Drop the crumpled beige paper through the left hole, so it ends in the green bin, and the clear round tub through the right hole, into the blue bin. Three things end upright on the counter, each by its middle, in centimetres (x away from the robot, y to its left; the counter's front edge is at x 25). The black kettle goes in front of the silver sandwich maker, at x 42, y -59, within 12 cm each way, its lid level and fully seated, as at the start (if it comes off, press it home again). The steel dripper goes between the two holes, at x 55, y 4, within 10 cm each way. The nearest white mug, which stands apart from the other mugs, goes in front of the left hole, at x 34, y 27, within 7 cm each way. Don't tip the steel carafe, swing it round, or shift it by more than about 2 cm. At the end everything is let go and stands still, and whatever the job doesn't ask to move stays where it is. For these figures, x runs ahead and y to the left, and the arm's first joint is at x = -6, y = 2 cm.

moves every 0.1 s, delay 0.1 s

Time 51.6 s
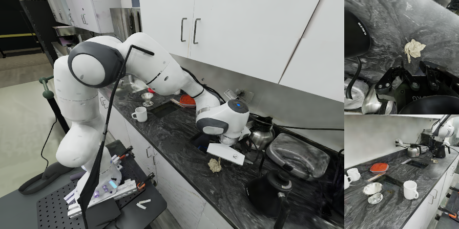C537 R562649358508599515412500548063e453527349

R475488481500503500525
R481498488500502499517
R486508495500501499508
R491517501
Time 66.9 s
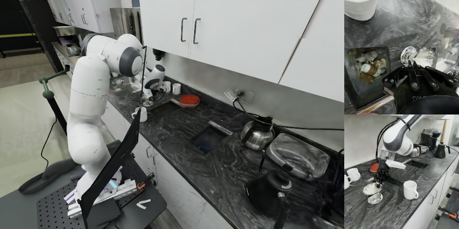C537 R453649504467587537442451565008e447533383

R501495498500500500492
R501487498500500500492
R501477498500500500492
R501468498
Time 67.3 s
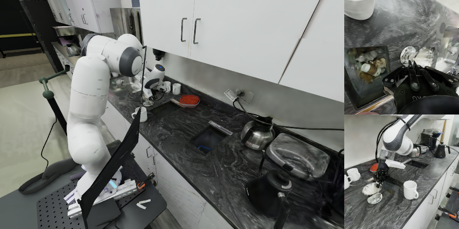C537 R454648505467587537442450565008e446533383

R499465496
R497465493
R496473490
R496481489
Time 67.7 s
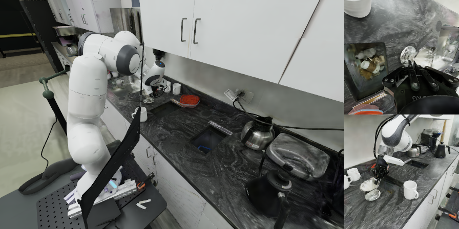C537 R455641506469587538442450565008e445531382

R495487489
R496490490
R496491490
R496491491
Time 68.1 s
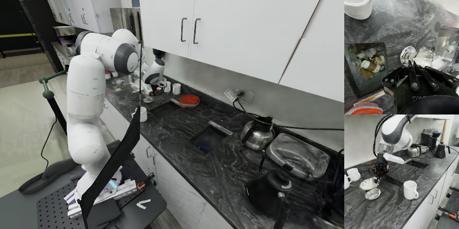C537 R454640505468587537442451565008e443530381

R496492494
R496495496
R497499497
R498502498
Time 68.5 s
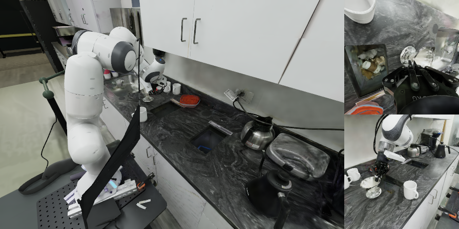C537 R454637504467587537443451565008e442529379

R499503499
R501502500
R501501502
R502500502
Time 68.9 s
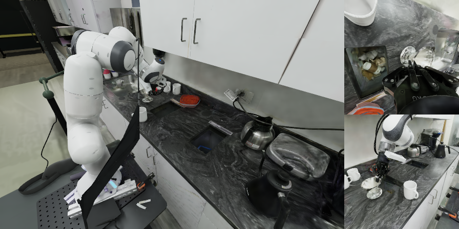C537 R453638503467587536443451566008e442529379

R501500503
R501500503
R501500503
R501500503
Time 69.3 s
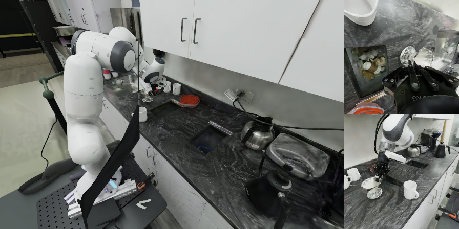C537 R453638503467587536442451565008e441529378

R501500503
R498493495501501500493
R496486487501503500493
R493475471500505499493
R492466456499507498493
R494462439498507497493
